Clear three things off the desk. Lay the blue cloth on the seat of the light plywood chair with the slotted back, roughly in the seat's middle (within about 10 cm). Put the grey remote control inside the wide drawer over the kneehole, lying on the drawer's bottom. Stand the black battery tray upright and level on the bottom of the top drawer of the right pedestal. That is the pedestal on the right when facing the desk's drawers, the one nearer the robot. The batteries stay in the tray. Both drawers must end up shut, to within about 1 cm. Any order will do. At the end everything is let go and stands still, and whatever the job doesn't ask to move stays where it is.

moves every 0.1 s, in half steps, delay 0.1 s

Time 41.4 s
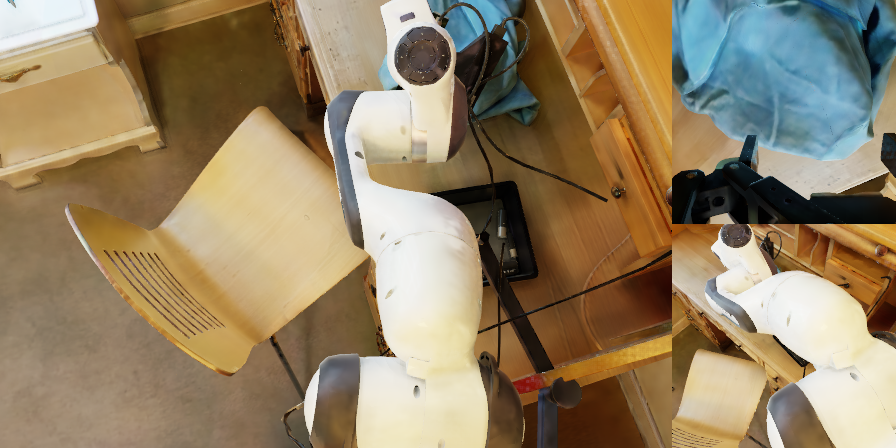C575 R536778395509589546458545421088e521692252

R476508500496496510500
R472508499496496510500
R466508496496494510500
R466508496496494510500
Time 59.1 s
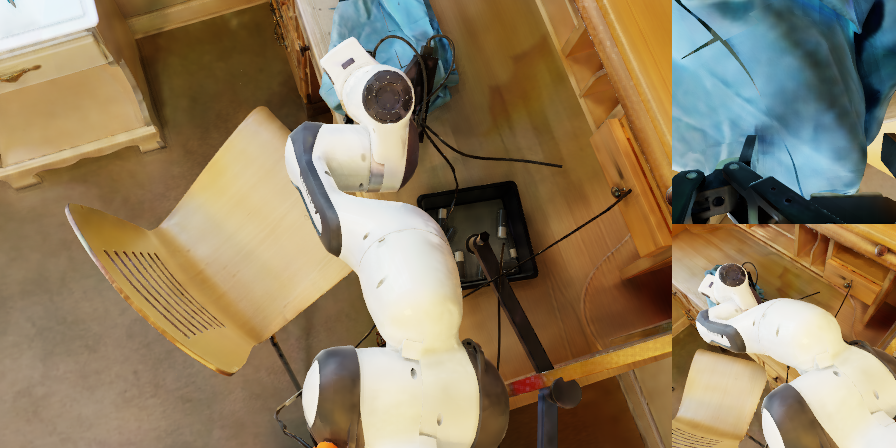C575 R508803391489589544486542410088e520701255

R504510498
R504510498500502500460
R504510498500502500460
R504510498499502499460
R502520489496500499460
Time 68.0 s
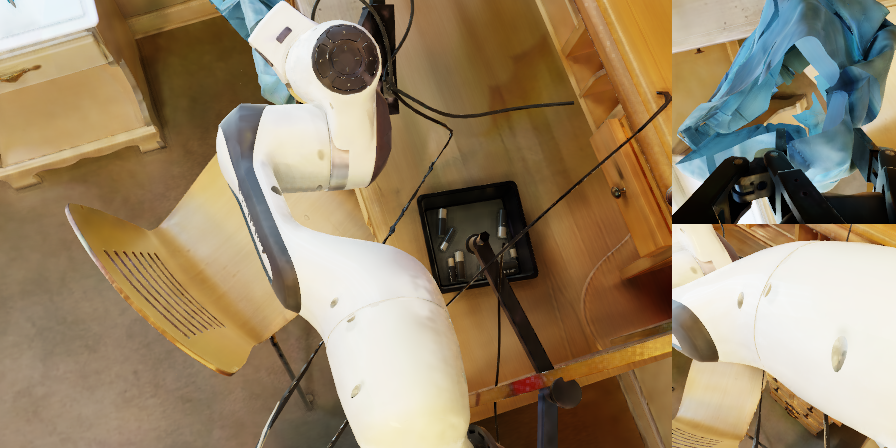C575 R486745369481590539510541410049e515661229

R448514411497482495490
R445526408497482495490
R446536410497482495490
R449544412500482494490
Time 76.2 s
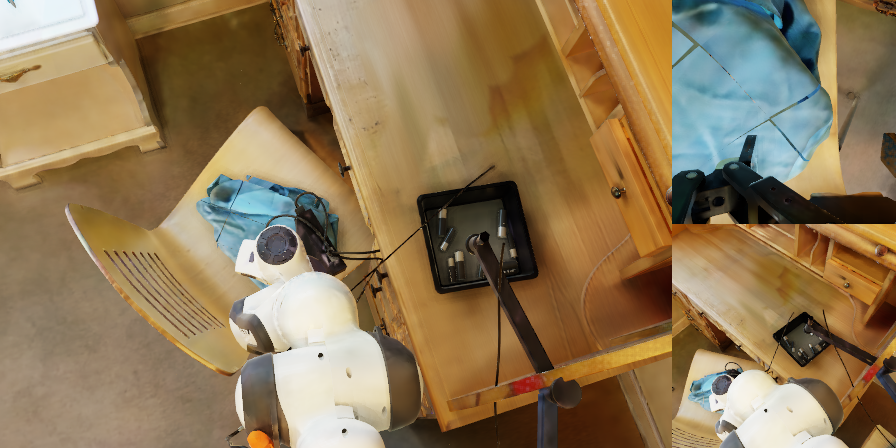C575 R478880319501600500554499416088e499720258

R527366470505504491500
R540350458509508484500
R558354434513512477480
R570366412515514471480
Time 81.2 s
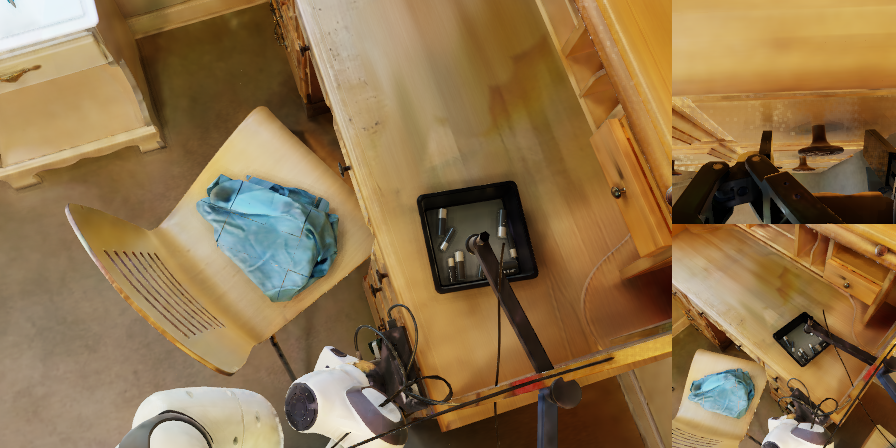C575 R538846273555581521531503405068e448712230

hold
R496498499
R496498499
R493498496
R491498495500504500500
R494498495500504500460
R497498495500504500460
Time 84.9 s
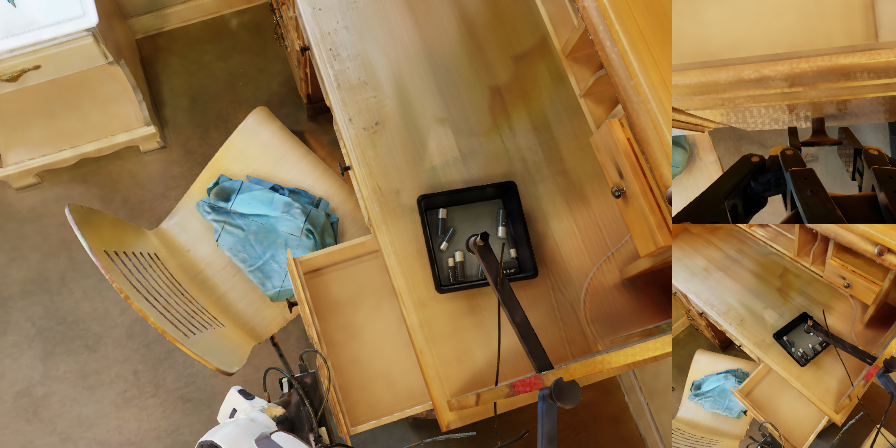C575 R492846258539588528529517406033e436697203

R414498480508496515490
R422498482506496514490
R431498484506496511490
R441498488506498511490
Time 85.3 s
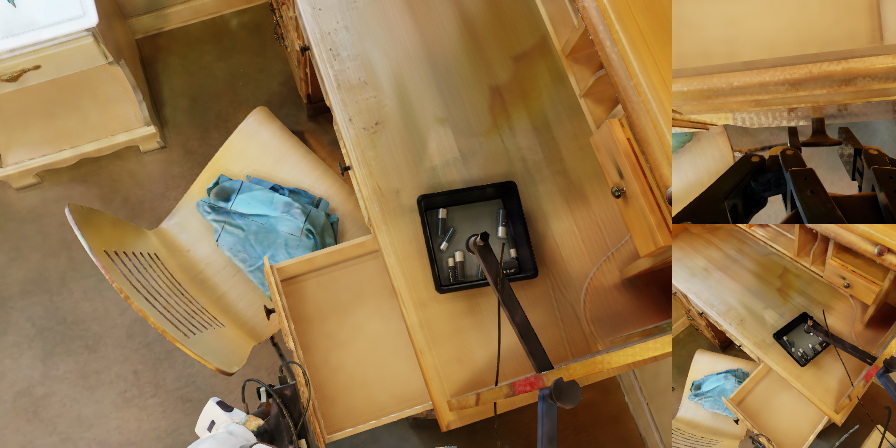C575 R481846255534589530529521406033e435695197

R450498490506498508490
R457498494505498507490
R461498495505498507490
R466498496505498507490
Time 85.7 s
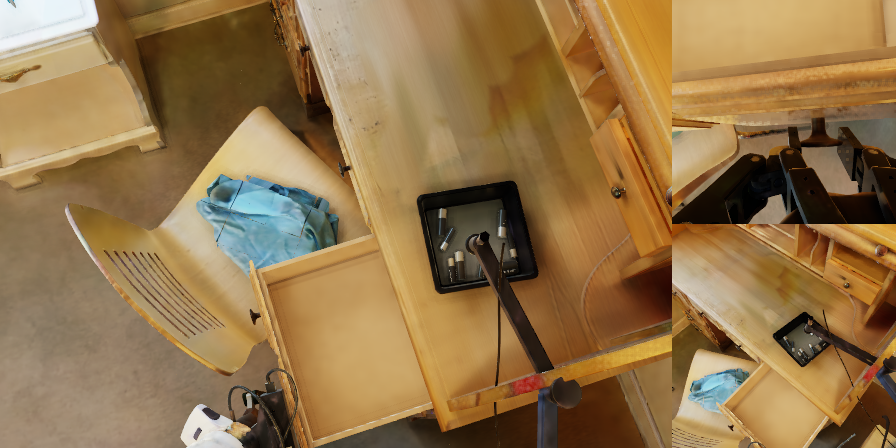C575 R476846253532589531528523407033e435694194

R467498498505498507490
R467498498505498507490
R467498498505498507490
R472498499504498504490
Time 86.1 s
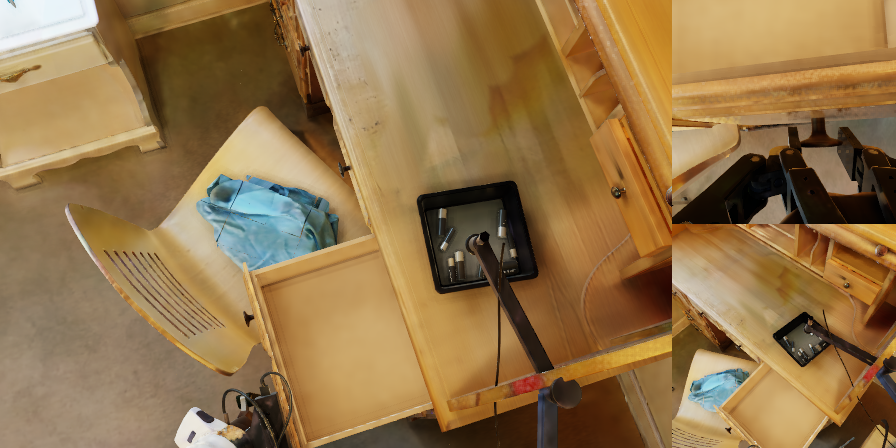C575 R474846253531590532528524407033e435693192

R476498500504498504490
R480498501504498504490
R485498502504498504490
R486498504
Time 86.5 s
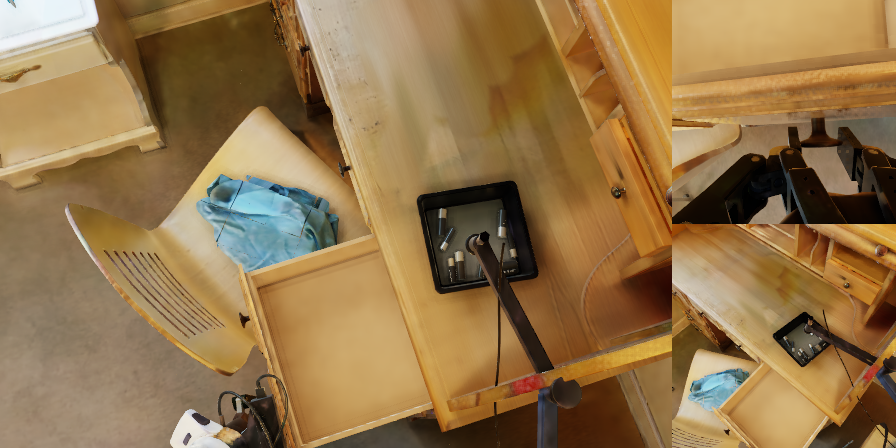C575 R472846252531590532528524407033e435693191

R489498503
R489498503
R490498505
R493498505
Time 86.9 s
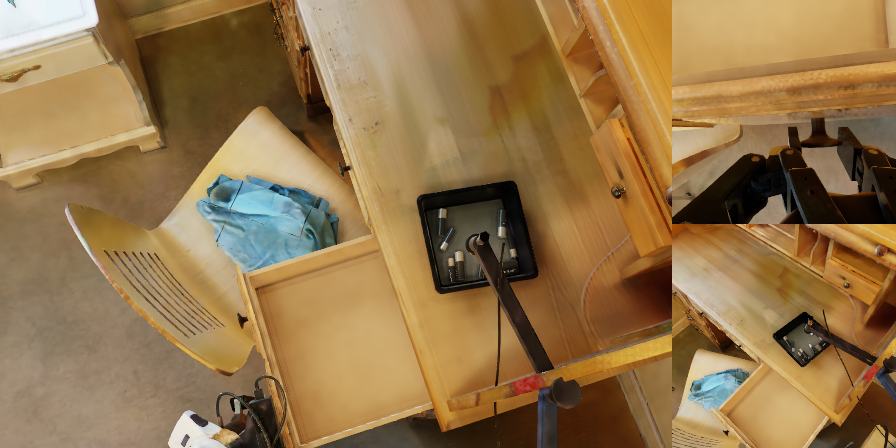C575 R471846252530589533528525407033e435693190

R496500507
R499500507
R499500507
R501500508
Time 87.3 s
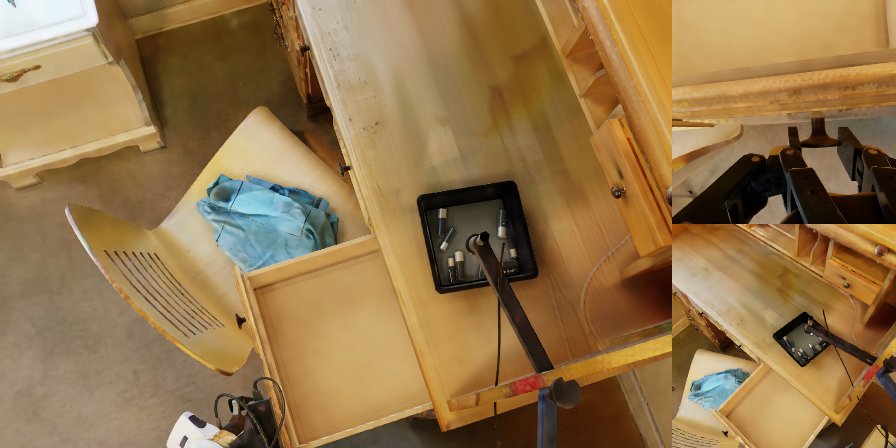C575 R470846252530590533528525407033e434693190

R501500508501498501531
R499500507500498500531
R496496504500498500531
R499496499500498497525
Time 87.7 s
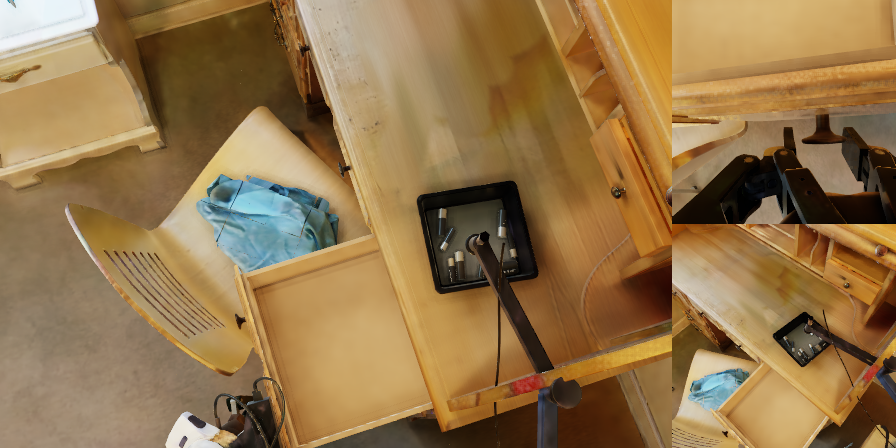C575 R469846253527590535527528408048e434693189

R498480487497498495516
R494464476494498495508
R498426469490500494500
R503396463485504492500
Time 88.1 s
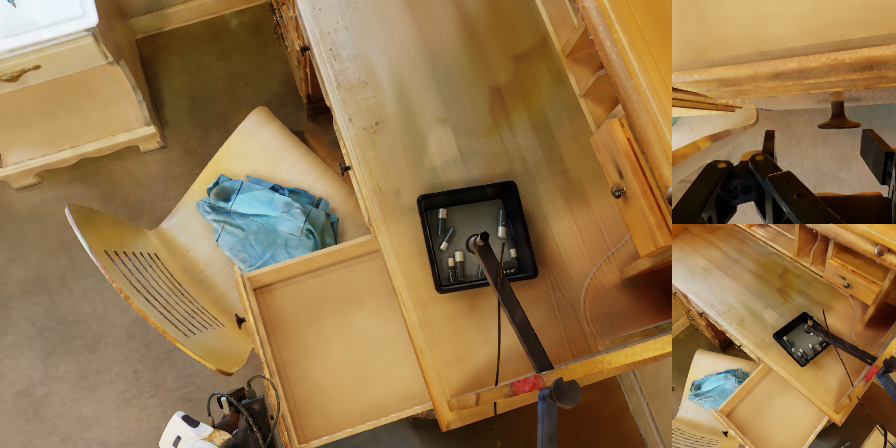C575 R466841254525589537528530409064e437687186

R517372469478504491478
R524360473471506493478
R544372496466506494480
R559388515463504497489
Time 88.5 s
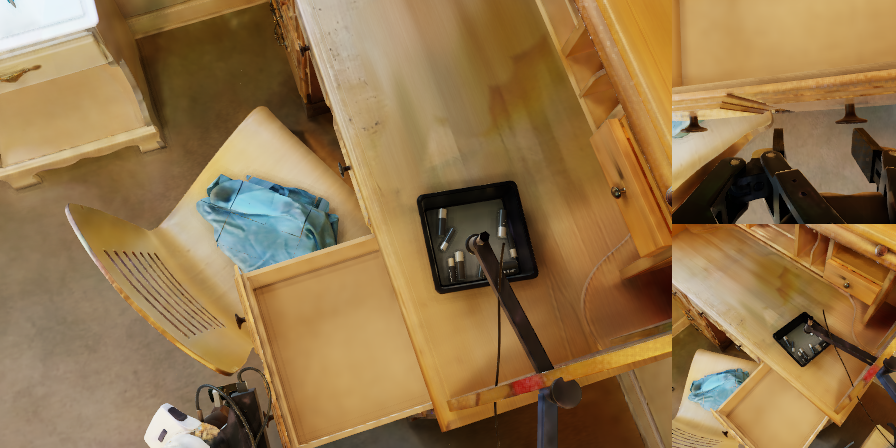C575 R466822257528590534526527407044e449670183

R565418529463502499500
R566438537466500499500
R559452542470500498500
R542468532477498496500
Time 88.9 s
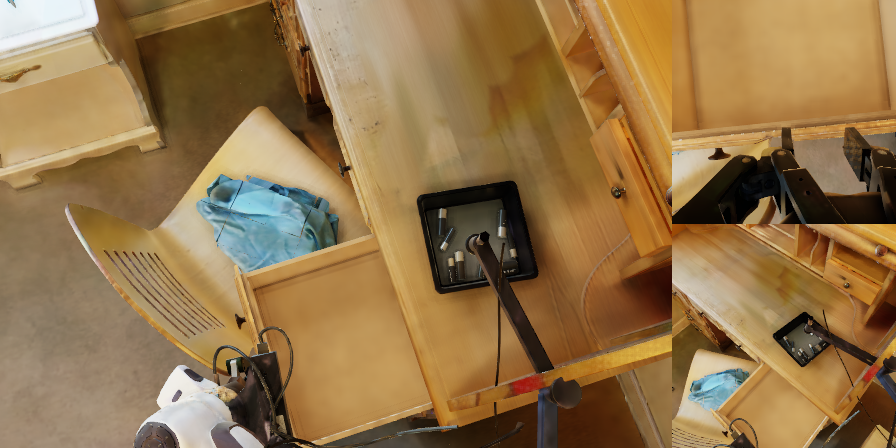C575 R475810265527594522522516404042e465656189

R541472541480496496500
R546474551478496494500
R556472563478496494500
R547476552481496494500
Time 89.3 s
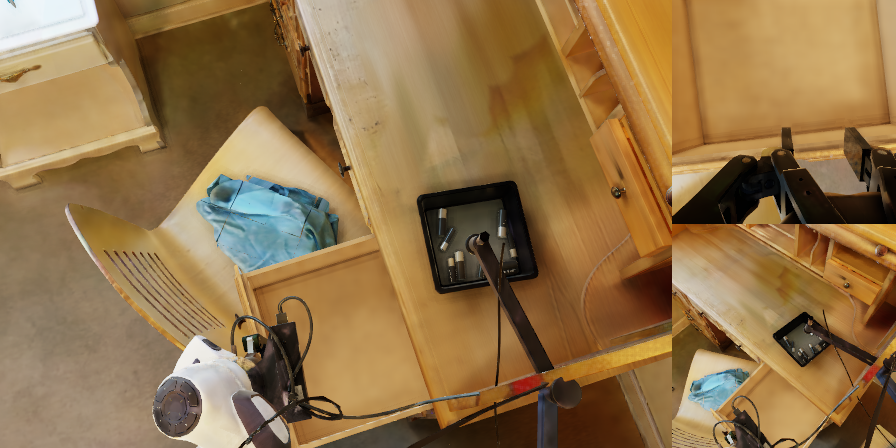C575 R481806272527595516521510403042e473653195

R547480555480496496500
R549484554480496496500
R556486563478496494500
R546488551481498494500
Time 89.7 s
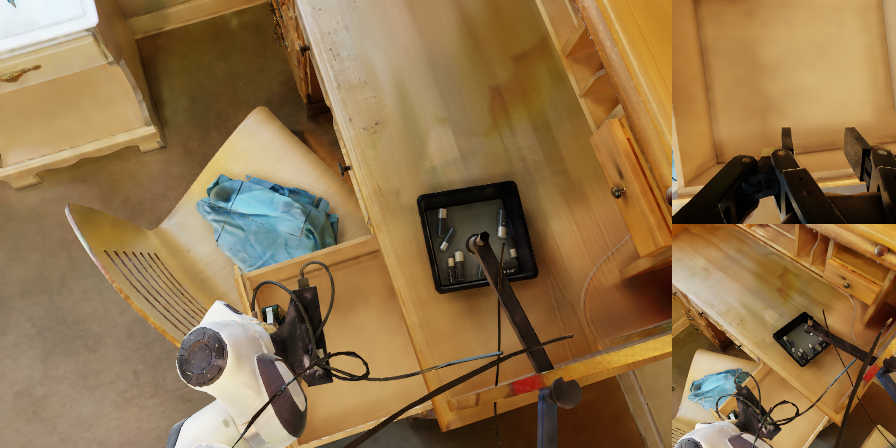C575 R488803281527596511520506402042e478652201

R547488552480498496500
R549490557480498496500
R556490563480498496500
R550494552481498494500
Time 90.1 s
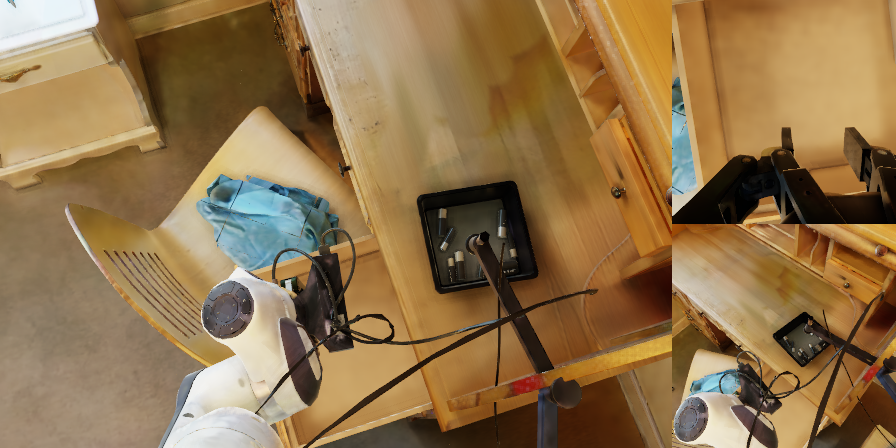C575 R495801290525596506519501402042e481653207

R554498553480498493500
R554502556477498493500
R561502564477498493500
R551504554480498493500
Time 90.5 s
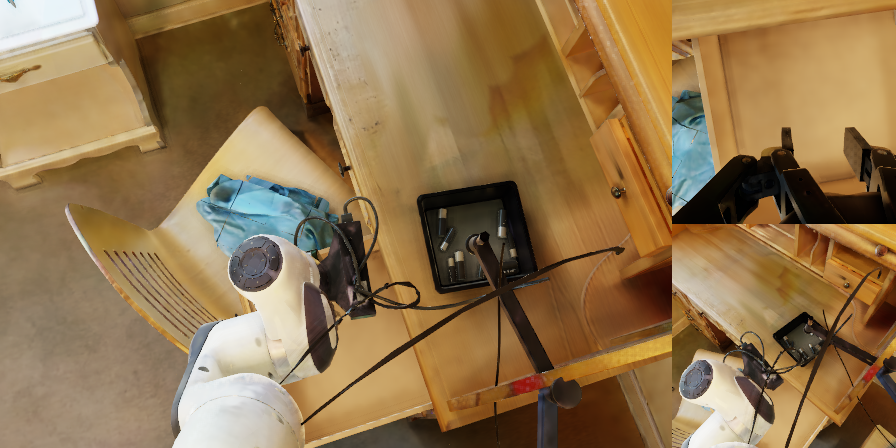C575 R502798300525597502518497402042e483655213

R553506555480498493500
R552506556477498493500
R556506563476498494500
R547508552478498494500
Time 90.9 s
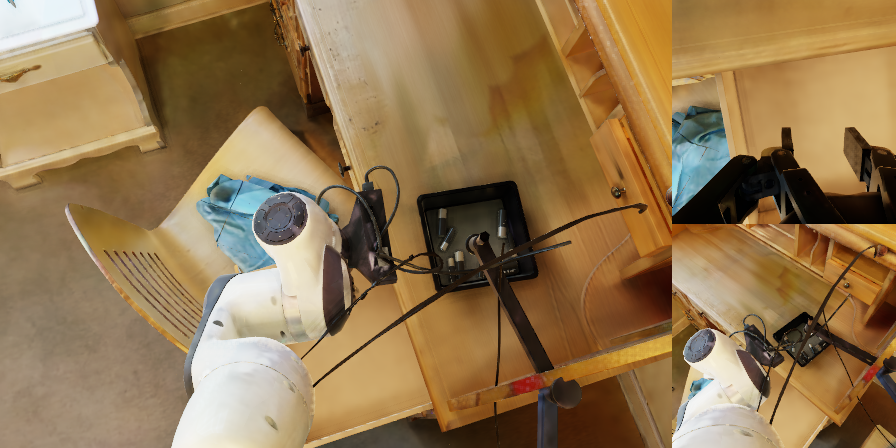C575 R509796309525597497517492402042e483659219

R551510554478498494500
R554510556477498496500
R560510562477498496500
R550512549479498497500
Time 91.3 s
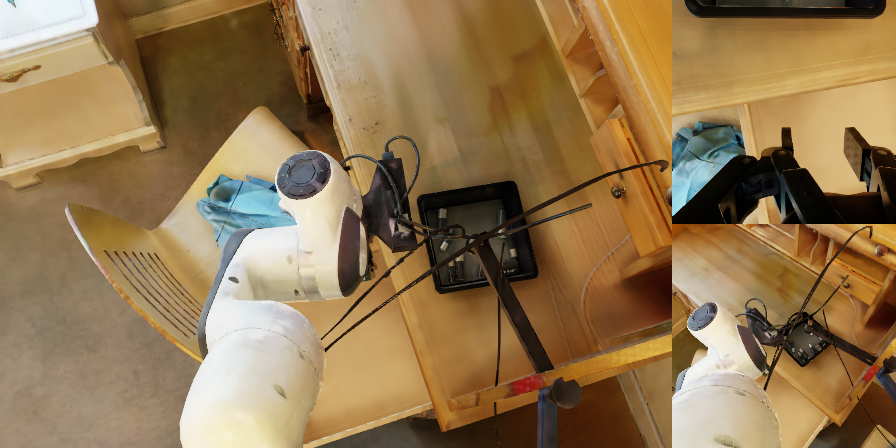C575 R517794318526596493516488402042e484663226

R554516548481498497500
R560520547481498497500
R565520553483498498500
R553520539483498498500
